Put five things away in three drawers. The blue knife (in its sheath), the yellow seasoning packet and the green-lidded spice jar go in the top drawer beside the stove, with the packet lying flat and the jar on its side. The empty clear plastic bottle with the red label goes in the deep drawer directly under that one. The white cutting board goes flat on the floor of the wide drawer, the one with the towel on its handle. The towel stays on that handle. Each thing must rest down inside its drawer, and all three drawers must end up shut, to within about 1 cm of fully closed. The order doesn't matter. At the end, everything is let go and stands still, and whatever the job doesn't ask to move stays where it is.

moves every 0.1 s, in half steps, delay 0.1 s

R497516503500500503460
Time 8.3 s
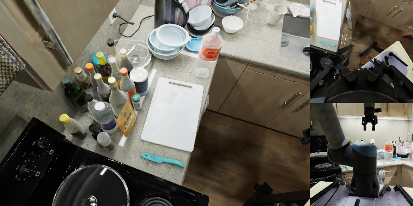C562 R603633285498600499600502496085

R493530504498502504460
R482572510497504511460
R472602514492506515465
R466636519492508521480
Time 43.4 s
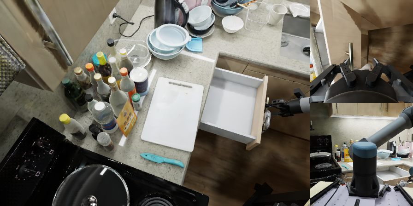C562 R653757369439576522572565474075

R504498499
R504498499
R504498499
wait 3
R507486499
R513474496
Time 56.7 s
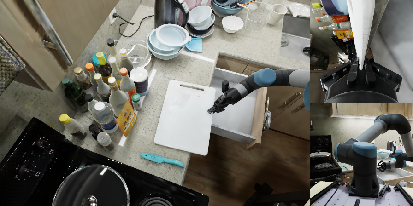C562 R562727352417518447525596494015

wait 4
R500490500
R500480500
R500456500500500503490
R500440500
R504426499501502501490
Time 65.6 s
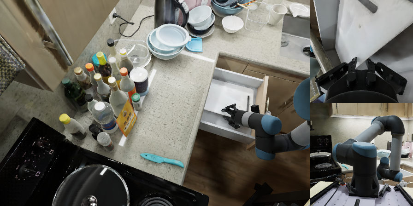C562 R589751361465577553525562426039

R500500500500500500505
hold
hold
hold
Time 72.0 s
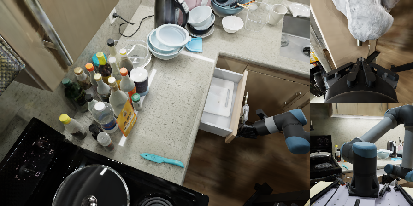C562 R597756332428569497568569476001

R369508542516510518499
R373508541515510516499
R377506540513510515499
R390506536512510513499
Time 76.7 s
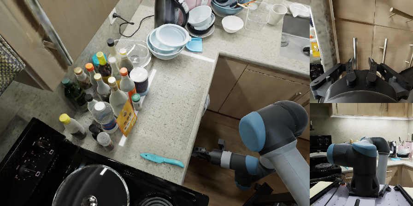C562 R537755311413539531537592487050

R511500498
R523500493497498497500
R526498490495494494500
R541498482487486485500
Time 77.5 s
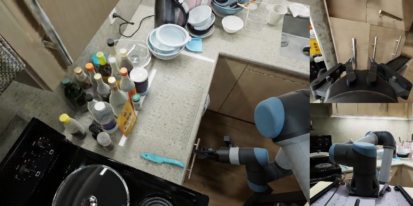C562 R548755307417554513551584481050

R572494470465472473500
R583494466465472475500
R590492462463474477500
R604492458462474478500
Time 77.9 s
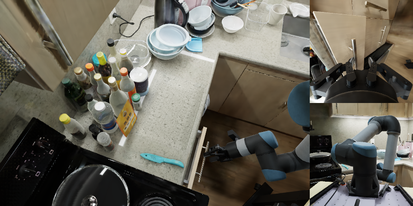C562 R561754301426566486567569475050

R612492454462476478500
R617492454467480484500
R617494454474484489500
R616494455481488493500
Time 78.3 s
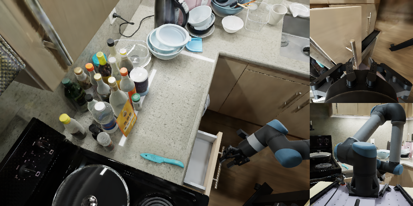C562 R581752293438568461578555471050

R614494457483490496500
R610496458489494499500
R605496462493496501500
R588498469
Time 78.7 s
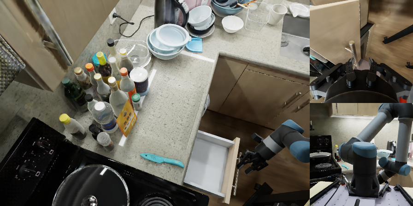C562 R601752286441565451581550470050

R574496474499498499500
R548498484
R533498489
R516498497
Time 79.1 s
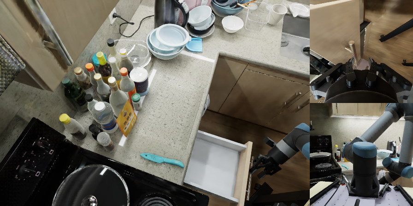C562 R613751281442565450581550470050

R509498498
hold
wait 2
R506486500
R509472498
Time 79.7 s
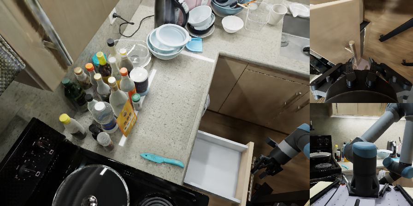C562 R614751281442565450581550470050

R514440495
R517420495503502497500
R485392511515508489500
R449382524524514481500
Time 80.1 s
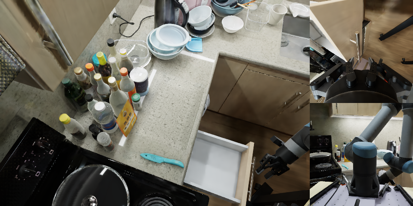C562 R616741280443566451582549470050

R414376536529518479500
R409382539528518480500
R399392543525514483500
R391400544522512486500
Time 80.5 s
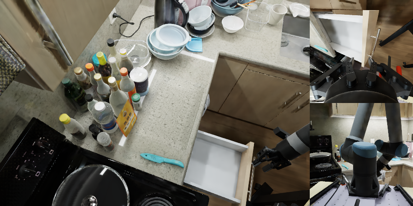C562 R602720286448579469585544469050

R381412550519510488500
R375416553516510491500
R372420555515508492500
R372420555515506492500
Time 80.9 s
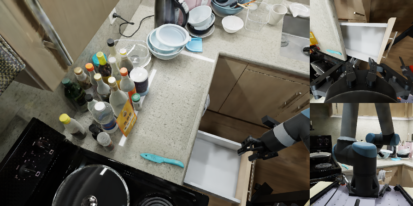C562 R582704294453586481586541469050

R372420555515506492500
R371420557515506492500
R371422554513508494500
R371424554513506494500
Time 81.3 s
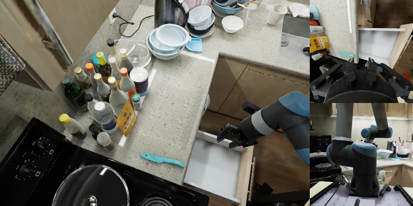C562 R559690304456590491587539469050

R368432551513506494500
R367440549513506494500
R363454545510506493500
R362460543510506493500
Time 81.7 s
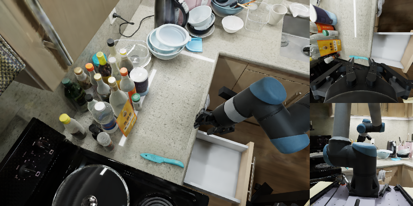C562 R536678313460592500587538469050

R356472540509504495500
R356478537509504495500
R352492533506502495500
R350500530506502495500
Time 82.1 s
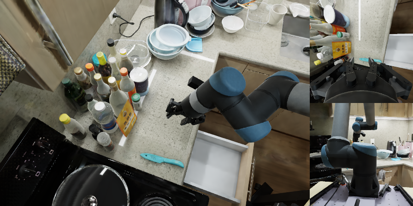C562 R511673321463593506588537468050

R347510530504502496500
R345512528504502496500
R353514527504502496500
R361514525
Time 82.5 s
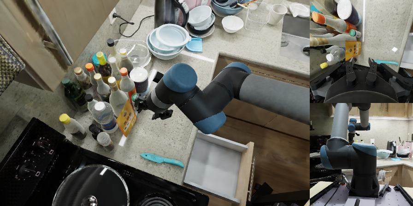C562 R484674326466594510588535469050

R400510517503502497500
R431508510
R470504503
R484504501
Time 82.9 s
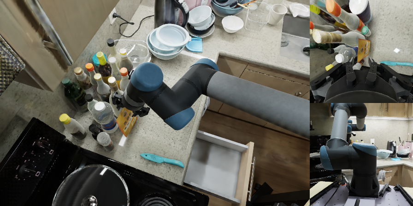C562 R467675330468594512588534468050

R497502497
hold
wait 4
R496512504500504500480
R492526509500506500480
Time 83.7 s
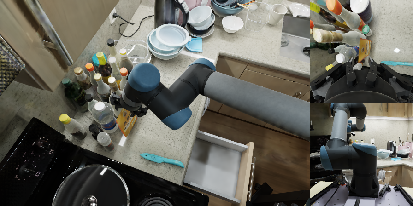C562 R466676330468594512588534468050

R486544518500510500480
R483554520500512500494
R483552518500510500500
R487544512
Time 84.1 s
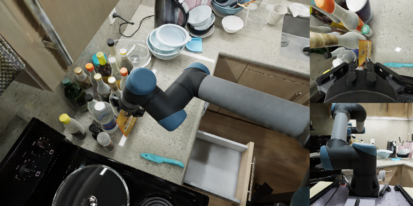C562 R463683332469594514586534463030

R488532508
R490528507
R503516500
R516508494
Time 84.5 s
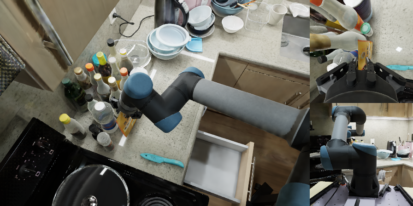C562 R462689333469594514586534462030

R533500486
R541498482
R549498480
R549500480
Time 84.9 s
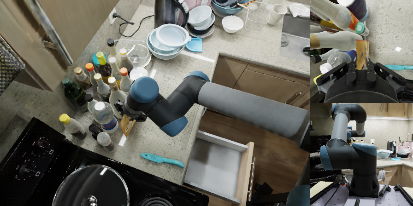C562 R467691331469594514586534462030

R545500484
R536498489
R520494495
R510492499
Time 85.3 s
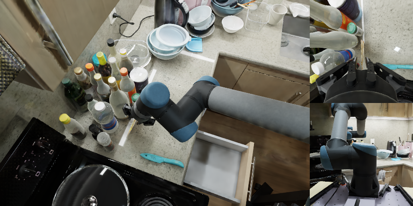C562 R474693327469594514586534462030

R501492501
R501492501
R501492501
R501492501
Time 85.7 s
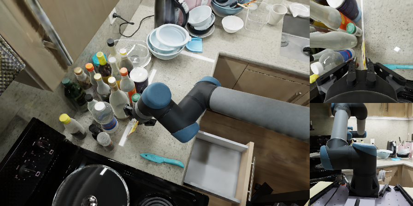C562 R475692327469594514586534462030

R501494501
hold
hold
hold
